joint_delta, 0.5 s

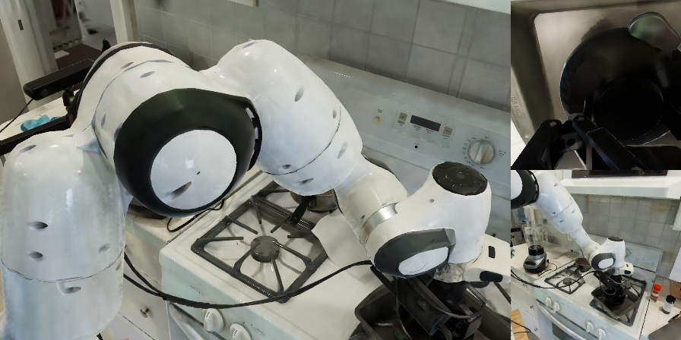R joints 17 13 -25 -130 13 152 -11, 574 -83 88, 17 -1 -99, 10 100 1, 64. Camera 6 -371 827, 44 67 -60, 84 -55 0

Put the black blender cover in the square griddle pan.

R491510510497496524508461
